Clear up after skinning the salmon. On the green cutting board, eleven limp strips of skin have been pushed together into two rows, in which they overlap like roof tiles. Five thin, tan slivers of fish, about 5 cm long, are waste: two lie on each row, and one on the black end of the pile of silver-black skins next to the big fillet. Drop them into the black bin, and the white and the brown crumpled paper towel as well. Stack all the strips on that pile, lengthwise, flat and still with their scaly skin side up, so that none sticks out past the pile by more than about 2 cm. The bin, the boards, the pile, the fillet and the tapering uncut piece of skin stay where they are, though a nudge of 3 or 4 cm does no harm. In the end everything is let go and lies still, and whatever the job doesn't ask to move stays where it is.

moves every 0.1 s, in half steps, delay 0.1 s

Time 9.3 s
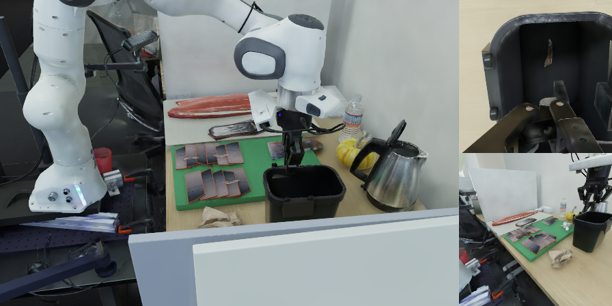C535 R534638429499600501495499600030e425537464

R446502549
R449502546499496498500
R450500548
R449508546499496498500
R449516546498494501500
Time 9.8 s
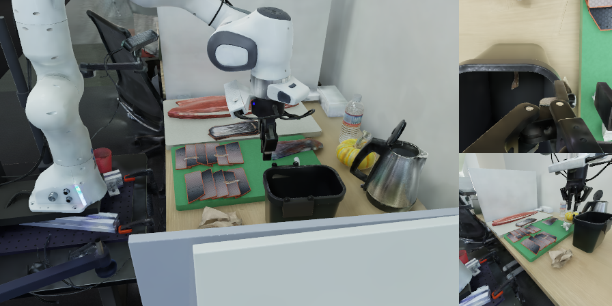C535 R521638442500600501490499600030e410531465

R451522545498494501500
R457532541499496498500
R461542536499496498500
R462550533499494498500
R470554531
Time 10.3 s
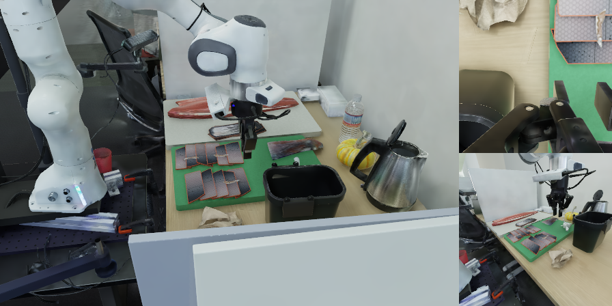C535 R509646453499600500485500599030e402529466

R474556526499496498500
R477556519
R488536515499496498500
R490526511
R490526511
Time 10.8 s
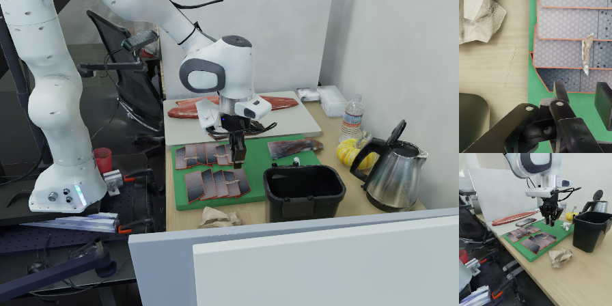C535 R504658458500600500482500598030e404529467

R487532513502498499500
R491526513
R493518507
R494514506
R495514508500498500500
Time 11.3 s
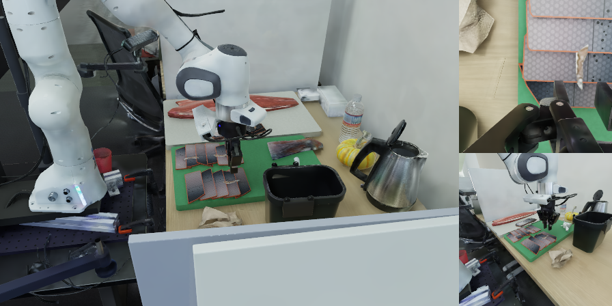C535 R501664461500600500481500598030e405529467

R495514508
R497514507
R496514505
R498508504
hold
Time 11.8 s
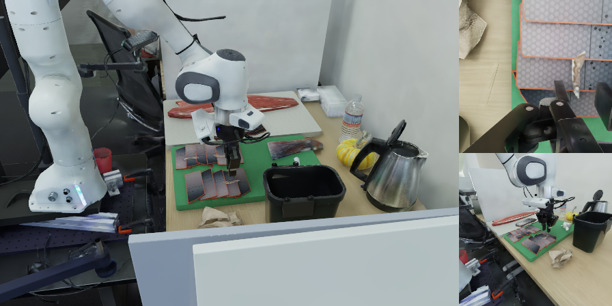C535 R500668462499600500480500598030e407530468

hold
hold
R499516503
R497528502
R498534501
R501526502500502500500
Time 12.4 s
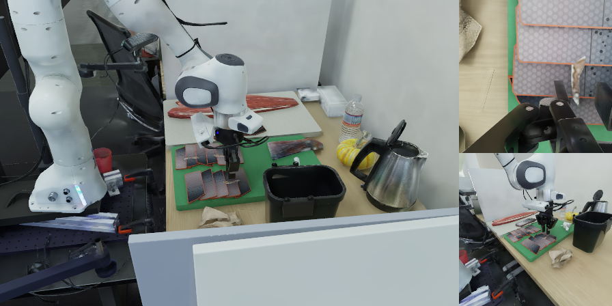C535 R500671462499600500480500598030e409530468

R501516502
R501514502
R501514502499502498500
R499516503
R499516503
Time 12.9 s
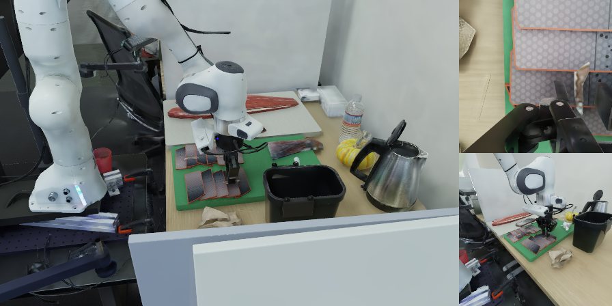C535 R500676462500600500481500598030e413532469

R501512502
R503506501500502500470
R500502500500500500470
R500500500500500500473
R500500500500500500484
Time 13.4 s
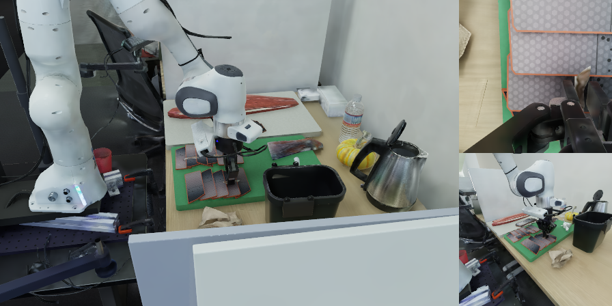C535 R500678463500600500482500598013e415532470

R500500500500500500490
R500500500500500500490
R507476493500500500490
R515450486
R520414476
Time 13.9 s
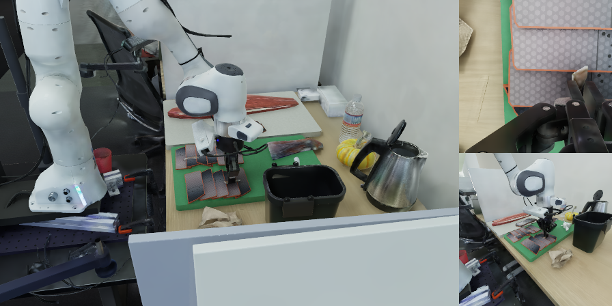C535 R501675462501600500482500598010e413532469

R524400471
R526396470
R526400470
R528412466
R531420464
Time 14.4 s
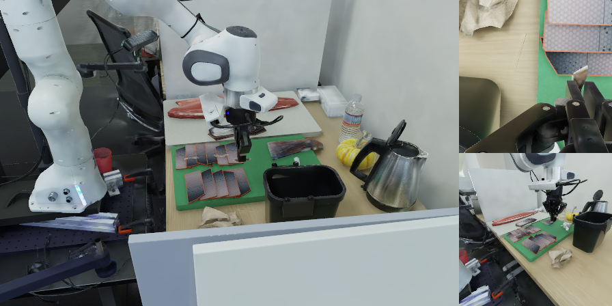C535 R508649455501600500482500598010e402529466

R538446459
R540464458
R546488452
R549494450
R548496453
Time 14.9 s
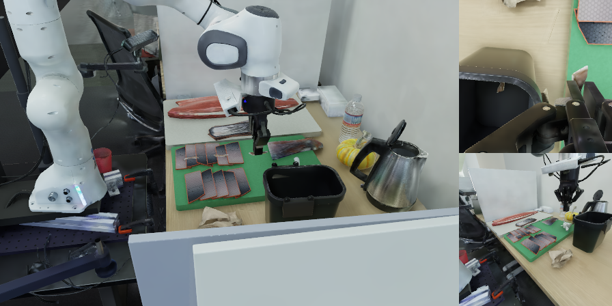C535 R519638444501600500482500598010e407530465

R548496456
R547498454
R545500455
R528500473
R522498482
